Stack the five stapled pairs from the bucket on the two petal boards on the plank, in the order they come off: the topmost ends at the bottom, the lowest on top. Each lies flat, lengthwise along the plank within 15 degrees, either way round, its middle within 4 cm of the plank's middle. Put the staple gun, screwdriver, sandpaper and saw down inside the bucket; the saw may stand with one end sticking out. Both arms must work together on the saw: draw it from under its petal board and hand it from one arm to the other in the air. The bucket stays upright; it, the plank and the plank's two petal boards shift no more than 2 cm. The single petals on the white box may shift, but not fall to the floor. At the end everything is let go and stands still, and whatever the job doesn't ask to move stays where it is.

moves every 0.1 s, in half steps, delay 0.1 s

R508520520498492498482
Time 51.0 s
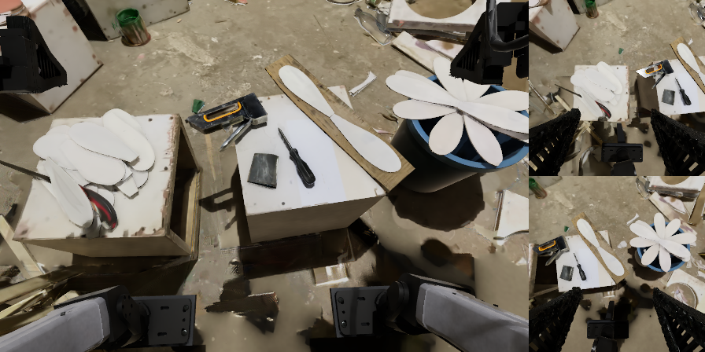C568 R570560310500587549600499502094 L432562306499588548600499505094

R517542541497482493482
R524558559496476491490
R529562572498472489500
R527556578502468490500
R526550576505466489500
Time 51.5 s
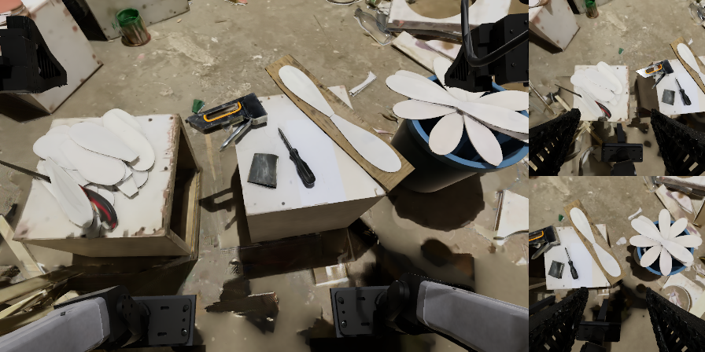C568 R573570316499590543599496511077 L432562306499588548600499505094

R526550576505466489500
R526552576504464491500
R526554576504466491500
R526556576502466490500
R524558575502464490500
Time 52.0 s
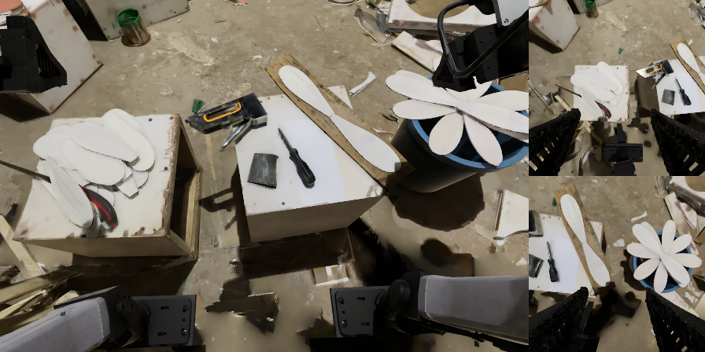C568 R579582328498592540595490529077 L432562306499588548600499505094

R524556573502466492500
R528552574504466491500
R529546578506466491500
R529538580508466492500
R528540582506466491500
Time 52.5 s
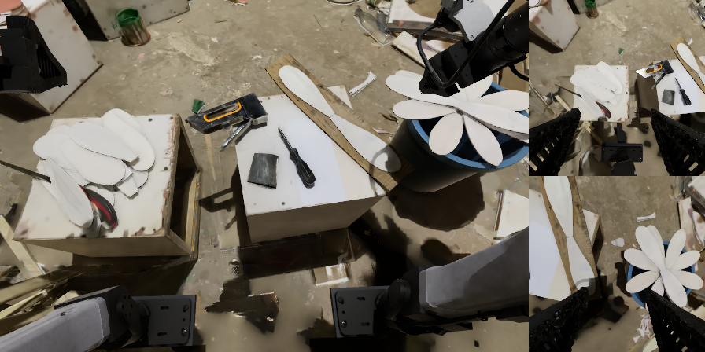C568 R584596339496594534587487548077 L432562306499588548600499505094

R529544578506466491500
R528546576504466491500
R528548574504466491500
R530548575502466490500
R531550571502468490500
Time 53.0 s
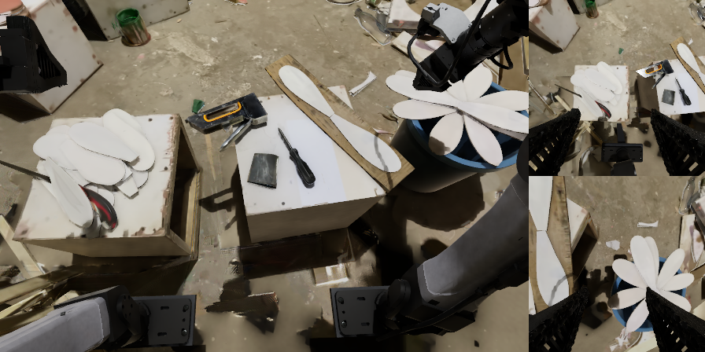C568 R589609354495595531574483565077 L432562306499588548600499505094

R534554569500468490500
R534556565498468489500
R533554561498470489500
R524540538495478493500
R521538523493480494500
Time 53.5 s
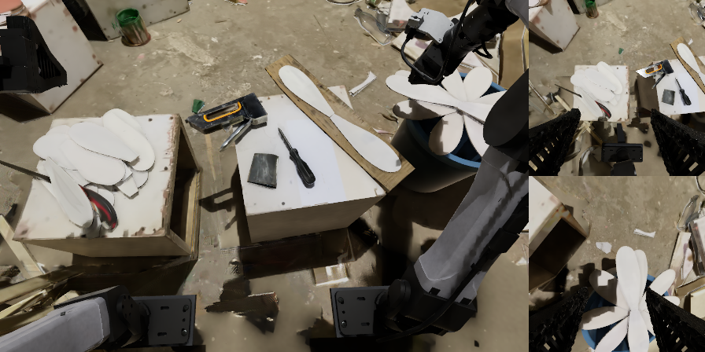C568 R594618367495595532561478576077 L432562306499588548600499505094

R521532517493484494500
R519534515491486496500
R517538506488488497500
R515538499486490497500
R512534492486492499500
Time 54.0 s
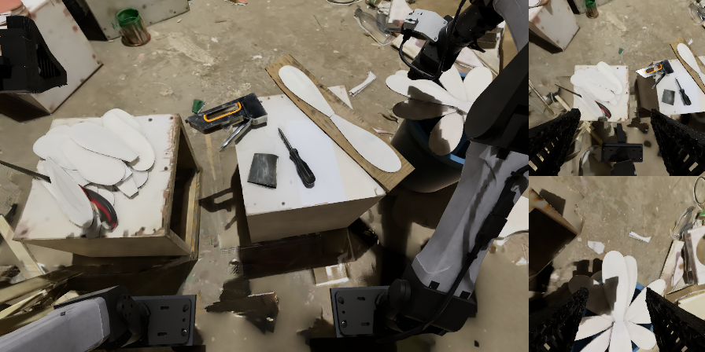C568 R596622374496594533552474581077 L432562306499588548600499505094

R512530491488492499500
R512528492488494499500
R512530491488494499500
R512530492488494499500
R507528485487496501500
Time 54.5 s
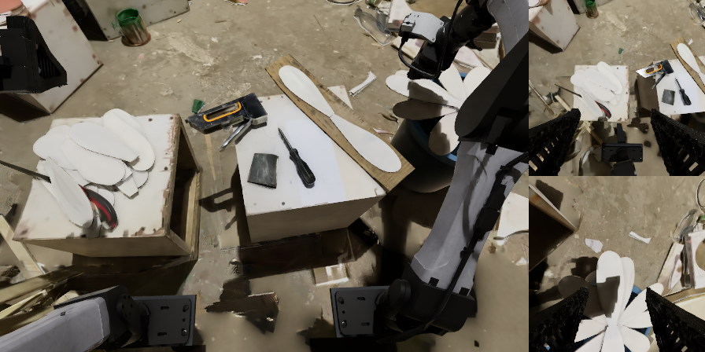C568 R598625377496595532548473584077 L432562306499588548600499505094

R506524481487498501500
R505520479487500501500
R506518481489500502500
R506518481489500502500
R506518483491500502500
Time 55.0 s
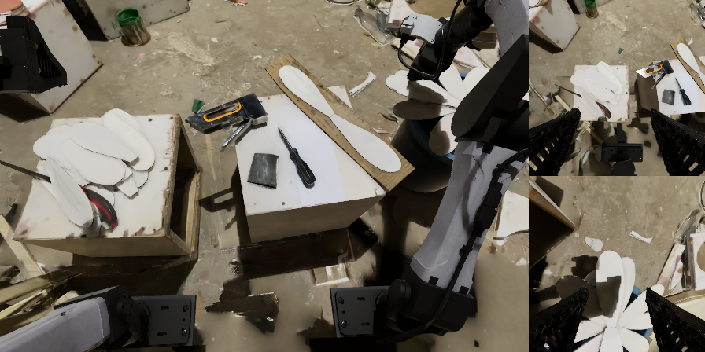C568 R598626377496595531547474585077 L432562306499588548600499505094

R505516485491500502500
R503514488493500503500
R502508492
R499502496
hold
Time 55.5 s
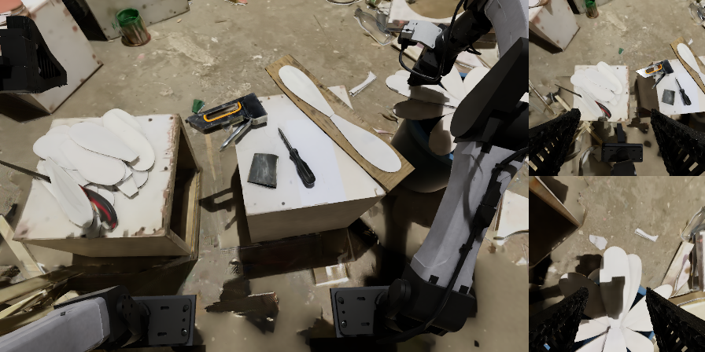C568 R599628375495596526547479586077 L432562306499588548600499505094

R500496502
R499496504
R499496504
R499496504
hold
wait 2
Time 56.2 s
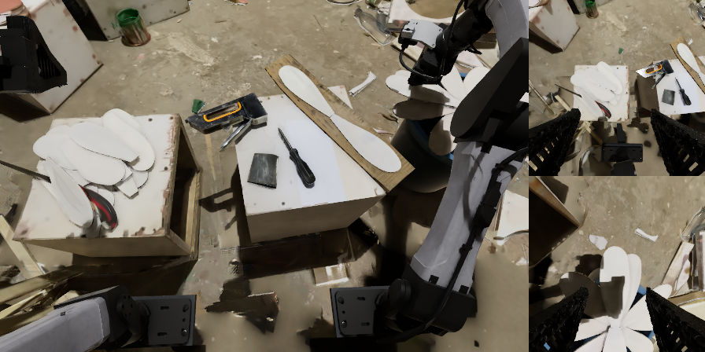C568 R599628375495596527547479586077 L432562306499588548600499505094

hold
R497526505
R496548509
R496552509
R495558513
R494554519
R494542517
R494542517
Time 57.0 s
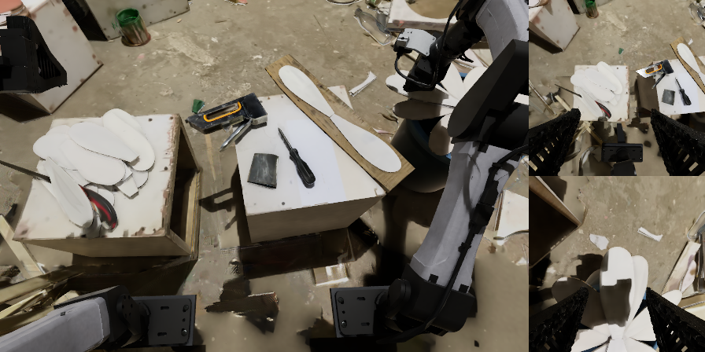C568 R599634375495597525547480586077 L432562306499588548600499505094

R495540515
R493540515
R493534513
R493532513
R493532513
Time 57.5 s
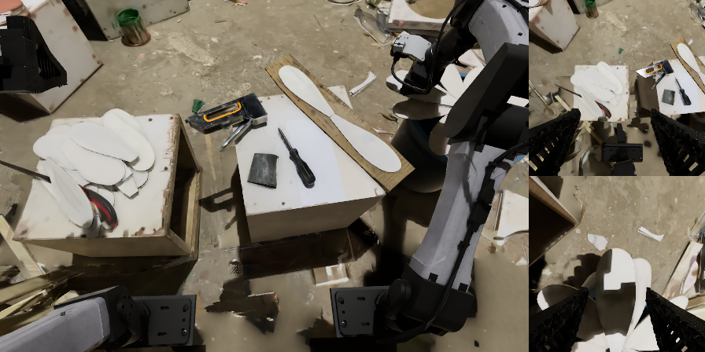C568 R600639376495597525547480586077 L432562306499588548600499505094

R491534512
R491532514
R491526514
R491522512
R491518512
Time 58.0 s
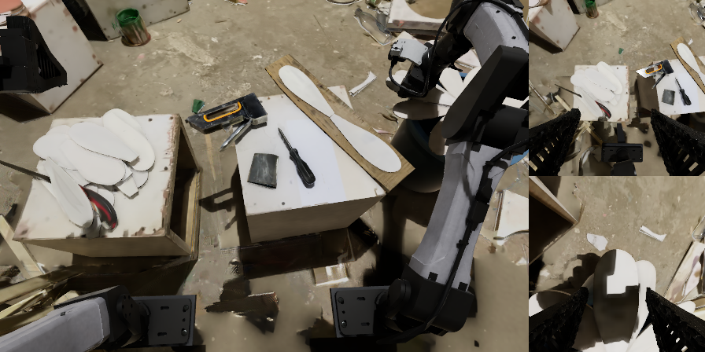C568 R600642377495597525547480586077 L432562306499588548600499505094

R489516512
R490514510
R490514510
R490514510
R490514508
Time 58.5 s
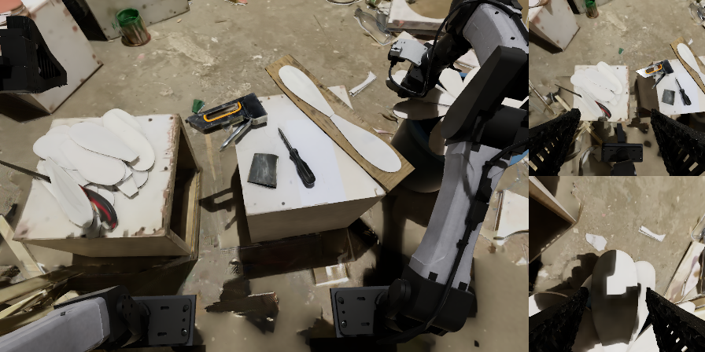C568 R600643378495596526547479586077 L432562306499588548600499505094

R491510504
R493506503
R498504500
hold
hold
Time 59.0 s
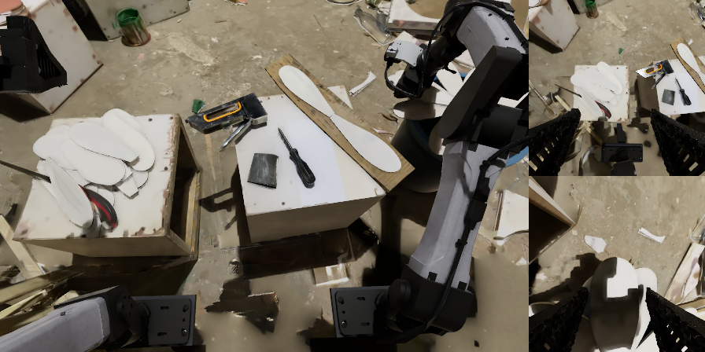C568 R598644378495596526547479586077 L432562306499588548600499505094

hold
R500500498500500500495
R500500498500500500495
R500498498500500500494
R502494502500500498494
R502492502502500498494
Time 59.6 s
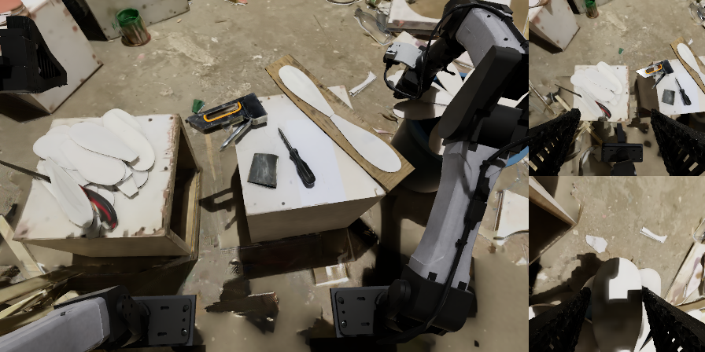C568 R598645378495597525547480586068 L432562306499588548600499505094

R502492502502500498494
R503492503502500498494
R502490502502500498494
R502490502500500498494
R502490502500500498495
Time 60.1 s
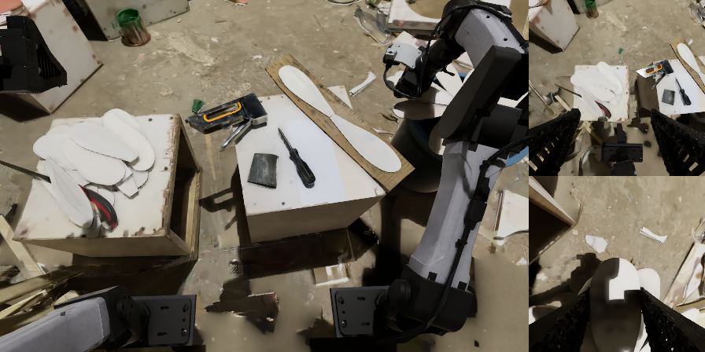C568 R598646378495597526547480586061 L432562306499588548600499505094

R502490502500500498495
R502490502500500498507
R502490502
R502490502
R502492502
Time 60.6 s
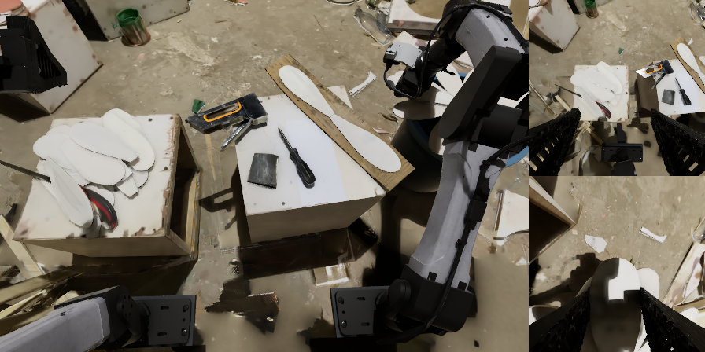C568 R599645378496596526547479586061 L432562306499588548600499505094

R500496500
hold
R497466485
R497430477
R497396469
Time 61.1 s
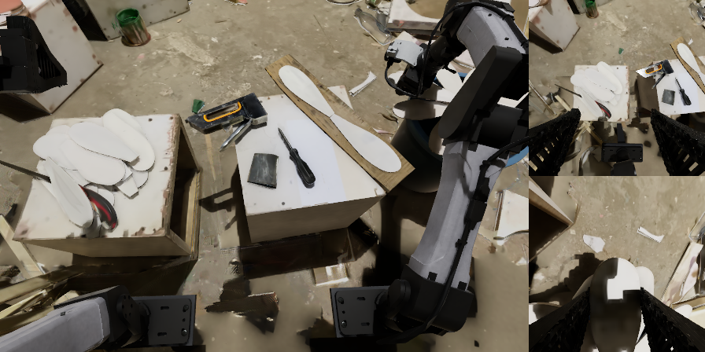C568 R599644378496596526547479586061 L432562306499588548600499505094

R498362465
R478360470504502501500
R459376474506504501500
R433418479501508504500
R408456479499510506500
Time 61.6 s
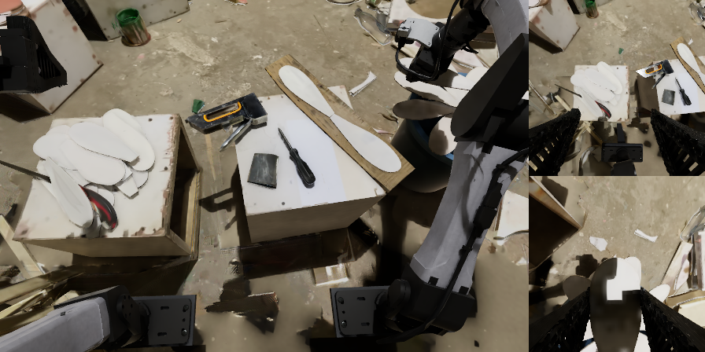C568 R596625375496596528548477585061 L432562306499588548600499505094

R402484480494512507500
R407494485496514507500
R418484498503518505500
R423474503507518504500
R451468509510516502500
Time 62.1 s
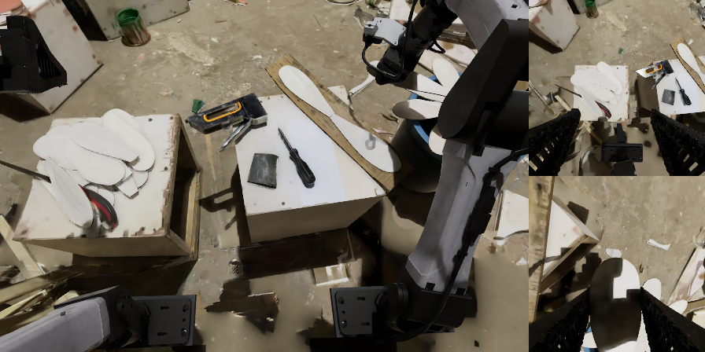C568 R575625370493598520552486584061 L432562306499588548600499505094

R446468510512514503500
R441472509510516502500
R427474506509516504500
R443474508510512502500
R439474507509512504500
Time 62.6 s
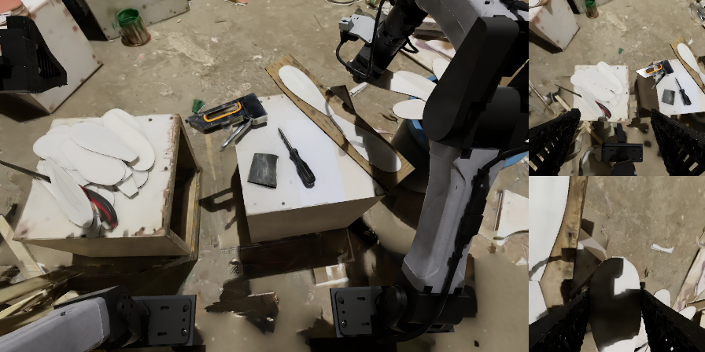C568 R561625371493598521558487581061 L432562306499588548600499505094

R439474509509516504500
R426474508509518504500
R445474508509514504500
R437474508509512504500
R436474510509514504500
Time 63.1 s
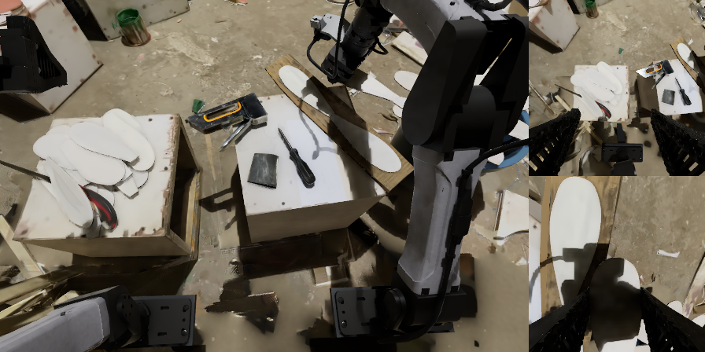C568 R546625370493598520562489578061 L432562306499588548600499505094

R426474512509516506500
R445474514509514504500
R438482513507514506500
R439498507503516505500
R436506504501516504500
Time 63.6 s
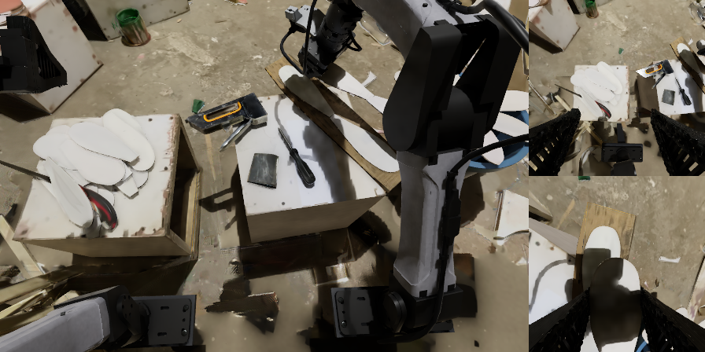C568 R533620371491596525567487573061 L432562306499588548600499505094

R453518500497512503500
R462540495494510501500
R478550497492510500500
R482554500494510499500
R491544504496508499500
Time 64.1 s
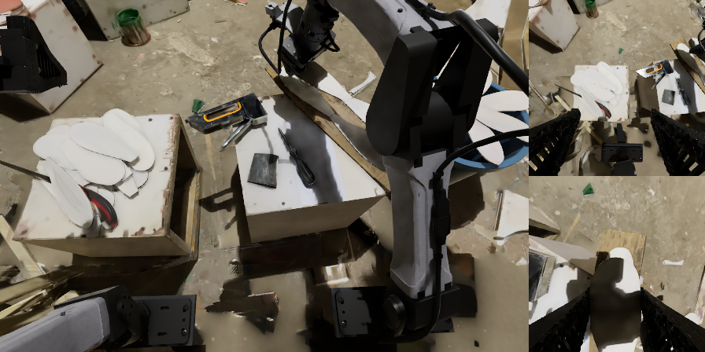C568 R522621371490596526571488570061 L432562306499588548600499505094

R492542506
R496544507
R500548508
R503554507
R503554507
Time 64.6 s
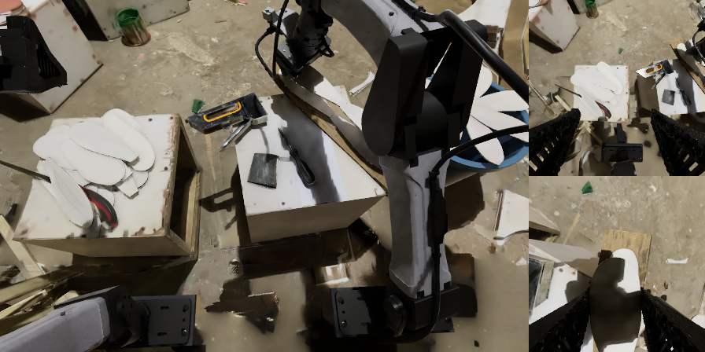C568 R521623370491596525572489569061 L432562306499588548600499505094

R503554507
R503556507
R503548507
R501542506
R503538505
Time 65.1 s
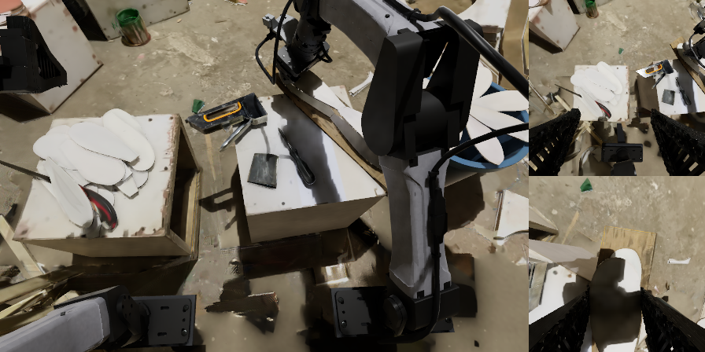C568 R521627371491596525572489568061 L432562306499588548600499505094

R503538503
R503536503
R503534503
R502530502
R502522502
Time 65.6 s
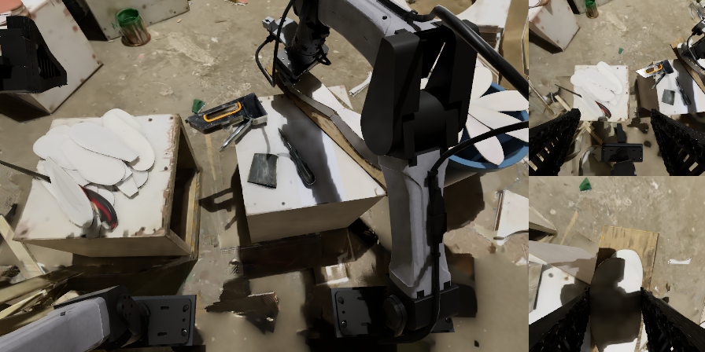C568 R521629371491596525572489568061 L432562306499588548600499505094

R502510502
hold
hold
R500496500
R500496500
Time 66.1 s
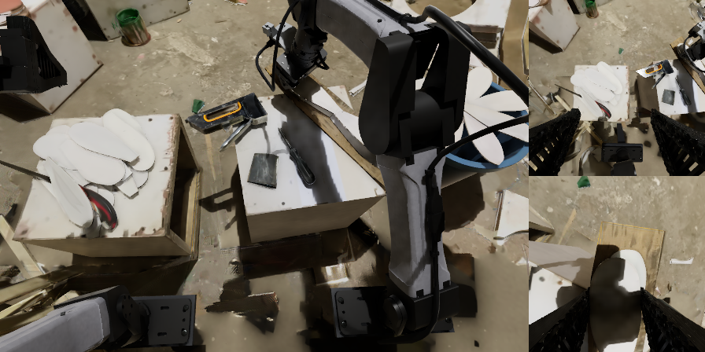C568 R521632371491596525572489568061 L432562306499588548600499505094

R500496500
R500496500
R500496498
R500496500
R500496500
R500496500
R500496500
R500496498
R500496498
R500496500
R500496500
R500496500
R500496500500500500521
R500496500500500500521
R500496500500500500513
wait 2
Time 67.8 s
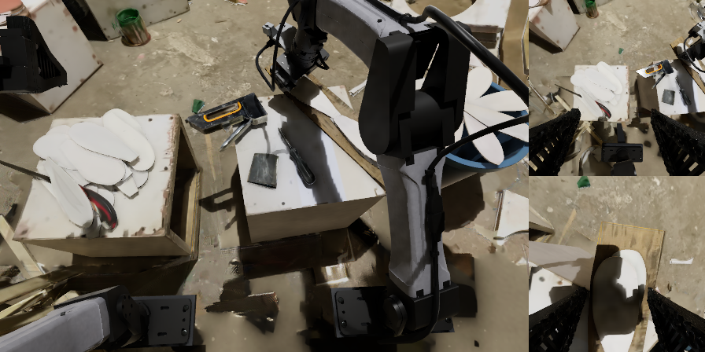C568 R521632371491596525572489568081 L432562306499588548600499505094

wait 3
R508456494
R514416485
R542416479500498498500
R567424474
R581442475503494497500
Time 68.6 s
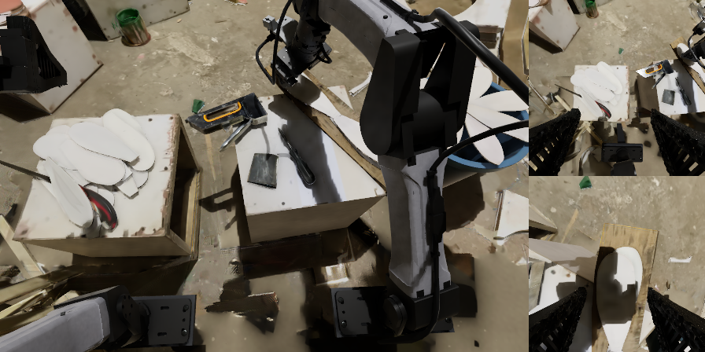C568 R522626370492597524572489568081 L432562306499588548600499505094

R596468473501494496500
R596488475499490496500
R593498472499488496500
R563492486505488497500
R561484491508488500500
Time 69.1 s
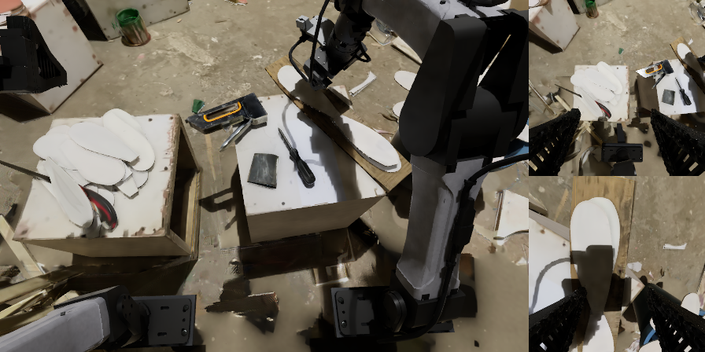C568 R541623364496598520572489569081 L432562306499588548600499505094

R564478498512488501500
R579480493513486499500
R564480498512490501500
R564482496510488500500
R562484496510486500500
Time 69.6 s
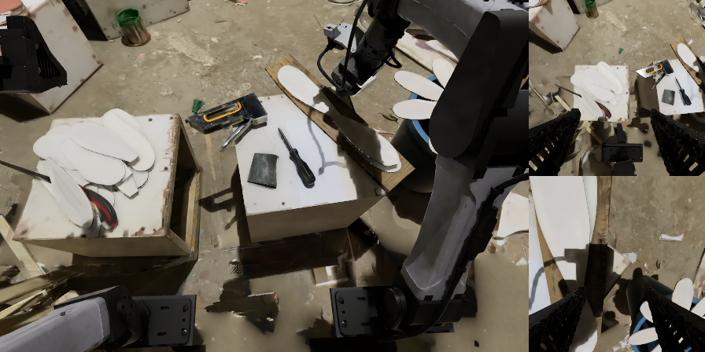C568 R555624361498598519570488570081 L432562306499588548600499505094

R574488488510486500500
R559484493510488502500
R563484494510488502500
R561484495512486503500
R570486489510484502500
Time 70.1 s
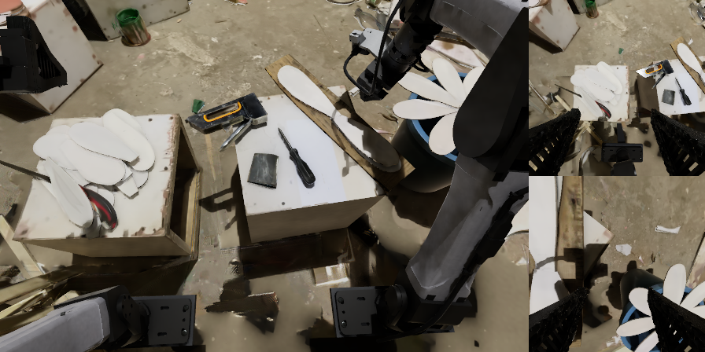C568 R569624358500598519568486572081 L432562306499588548600499505094

R557486492510488502500
R559484493510488502500
R559486491510486502500
R569488485510484502500
R556488488510488502500
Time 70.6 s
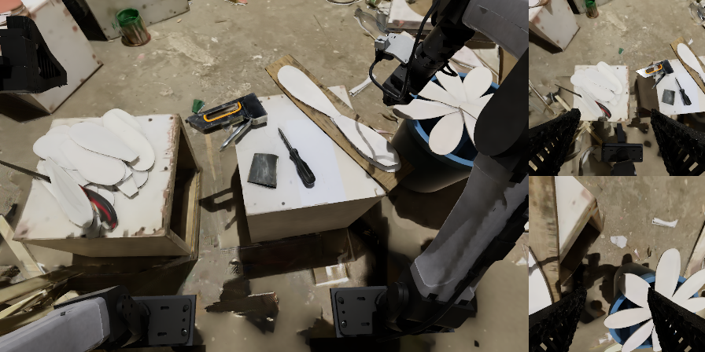C568 R583625356501598519565485574081 L432562306499588548600499505094

R560488487510488502500
R559488491510486500500
R570488489510484500500
R555490492510488500500
R561490493510488500500
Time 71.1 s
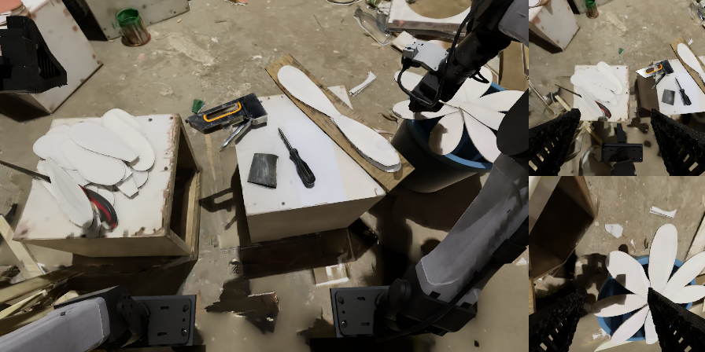C568 R597625352502598519563484576081 L432562306499588548600499505094

R562492498510486500500
R575494496510484500500
R562496500508488502500
R561508493503488503500
R558524490501486504500
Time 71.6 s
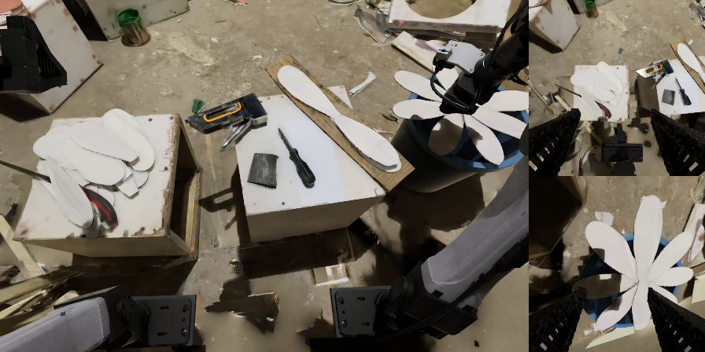C568 R613621350506597524561478576081 L432562306499588548600499505094

R569530485499484504500
R553528483499488506500
R558526480499488506500
R555524482497486505500
R566526482497484505500
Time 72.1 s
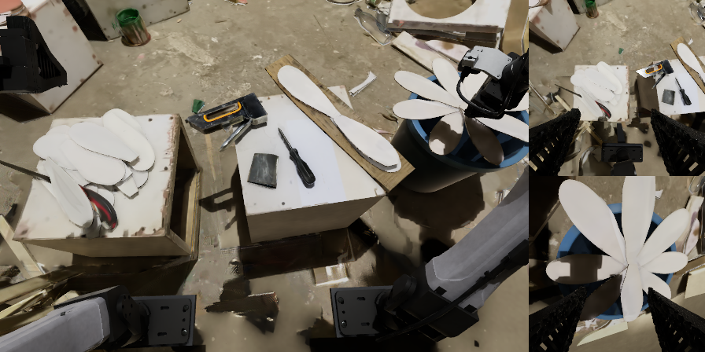C568 R626623348508597525558476578081 L432562306499588548600499505094

R548528480496488507500
R549530472496488509500
R549530474496486509500
R558528478496486507500
R546530478496488509500
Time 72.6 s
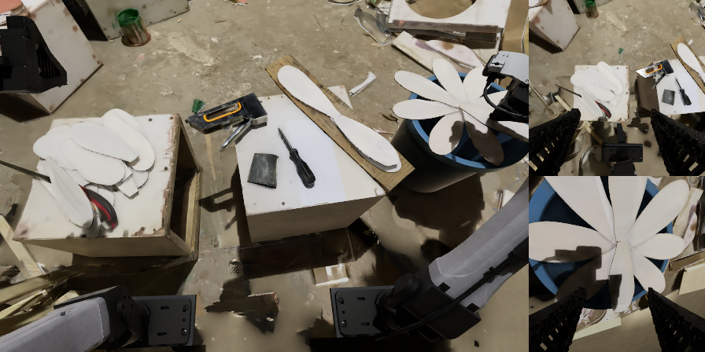C568 R641623346510596525554474580081 L432562306499588548600499505094

R536532475495488511500
R525532479495488511500
R520530482497488512500
R517530481497490512500
R512530482497492512500
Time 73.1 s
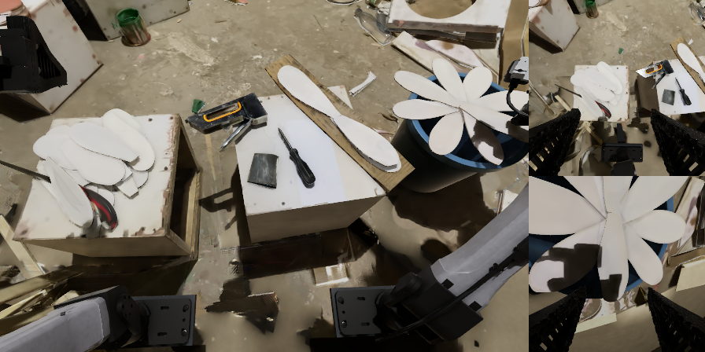C568 R651624344511596525552473581081 L432562306499588548600499505094

R507530485497492512500
R505532487497492512500
R505532489497492512500
R505532487497494512500
R505532487497494512500
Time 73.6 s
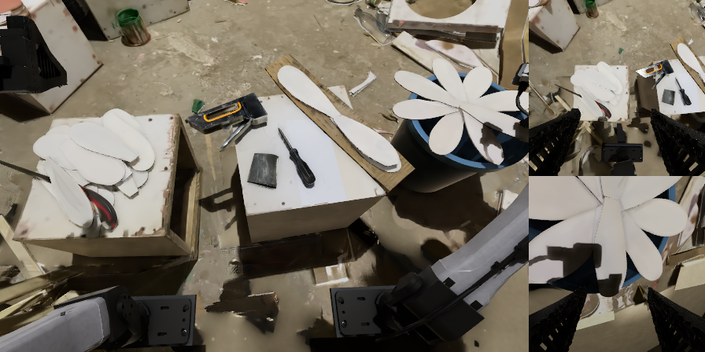C568 R656624343512596525550473582081 L432562306499588548600499505094

R499530485497494514500
R494530488497494514500
R488530489497494514500
R486532489497494514500
R486532491499494514500
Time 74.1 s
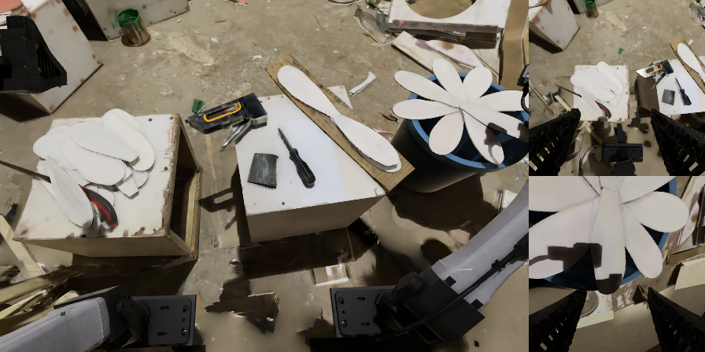C568 R658624342512596524550473582081 L432562306499588548600499505094

R488530491499496512500
R490530491497496512500
R492526492498498510500
R493520494499498506500
R496502499
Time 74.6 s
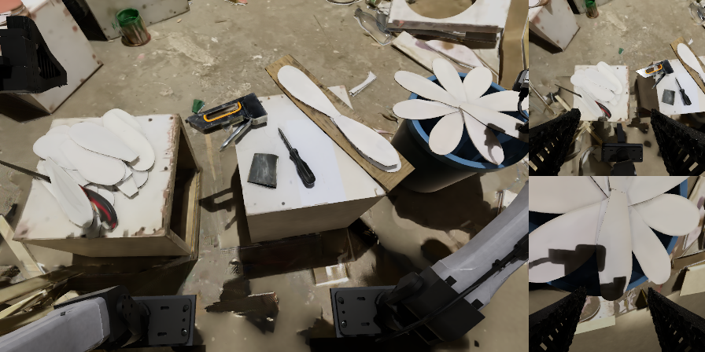C568 R656628341506597523550477584081 L432562306499588548600499505094

R500492502
R505482507
R506480508503500495500
R506480508503500495500
R506480508503500495500
R506480508503500495500
R507482506
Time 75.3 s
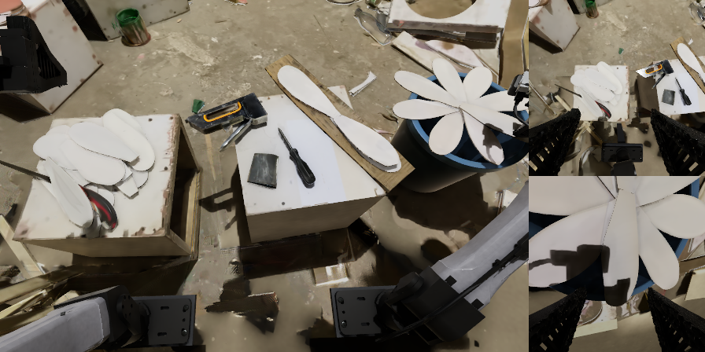C568 R655630340504597522550479584081 L432562306499588548600499505094

R505484505
R503488503
R502492502
R500496500
hold
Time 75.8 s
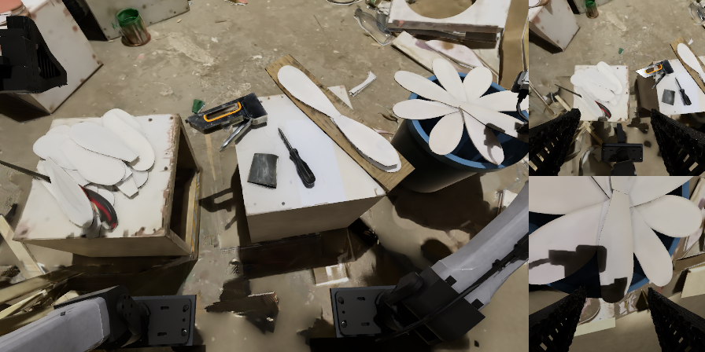C568 R656628341505597524549477584081 L432562306499588548600499505094

hold
R507522504500502498500
R512544509502502498500
R512548509
R510556510
R508562512
R505564507
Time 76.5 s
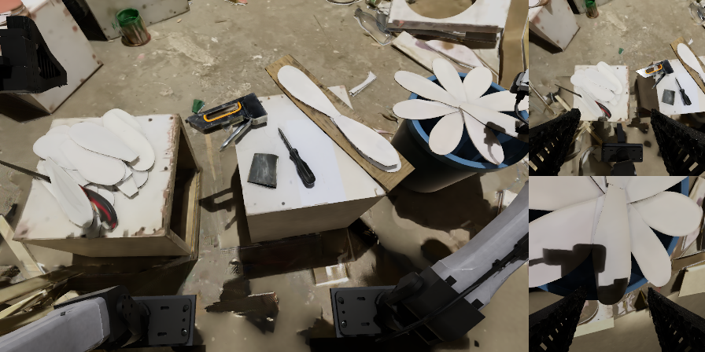C568 R658630342507596526549474583081 L432562306499588548600499505094

R501574504497502505500
R498584502494502507500
R496590501494502507500
R494588499492504508500
R494588499492504508500
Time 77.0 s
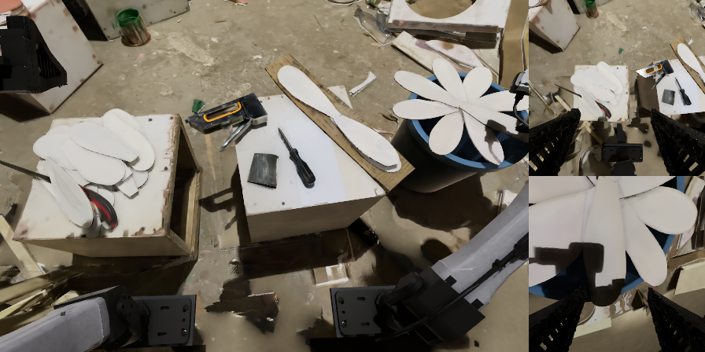C568 R659631344509596527548471583081 L432562306499588548600499505094

R496582501494504507500
R498580502494504507500
R496582501494504507500
R494582501492502508500
R492578500492502508500
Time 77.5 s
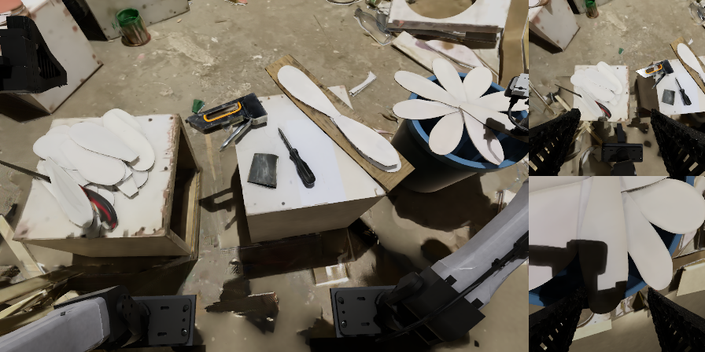C568 R660635344509596527548472583081 L432562306499588548600499505094

R492572498494502509500
R490560498494502507500
R492554498495502505500
R492554498495502505500
R490554498494502507500
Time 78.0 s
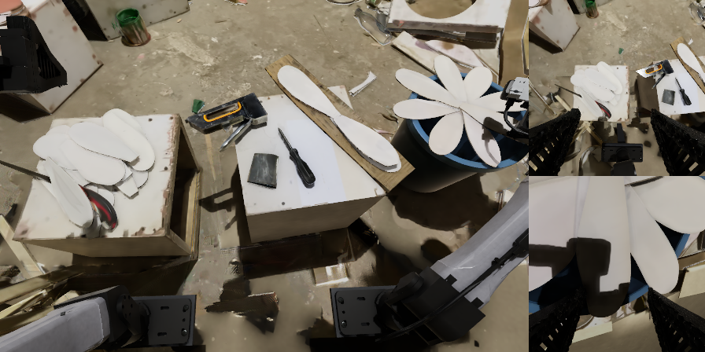C568 R660638345509596527549472583081 L432562306499588548600499505094

R490550498494502507500
R491546496494502507500
R490544498494502507500
R493522496494502507509
R495498497494502507509
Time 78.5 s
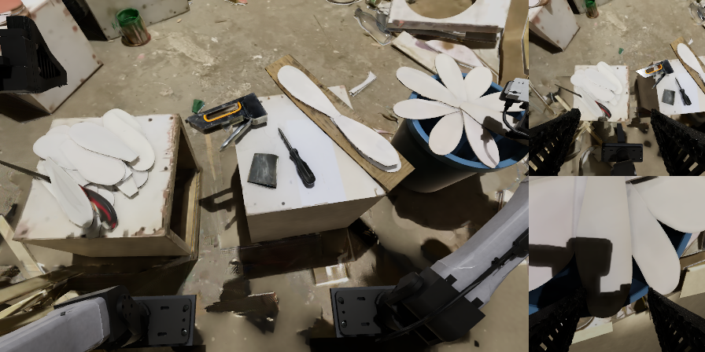C568 R660638345509596527549472582083 L432562306499588548600499505094

R491484488494500507505
R484472478492500506500
R475466464492500508500
R474456459494500507500
R481450467
